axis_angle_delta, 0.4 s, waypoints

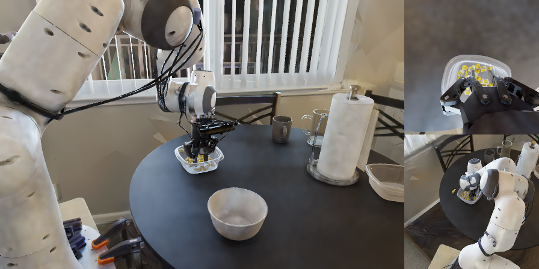R 551 264 33, -4 -1 -100, -100 0 4, 45. Camera 46 -503 541, 51 76 -39, 83 -56 0

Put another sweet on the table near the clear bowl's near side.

position: 1.0 1.4 -0.2; rotation: 0.31 -0.95 -0.04 2.0; gripper: 4.4
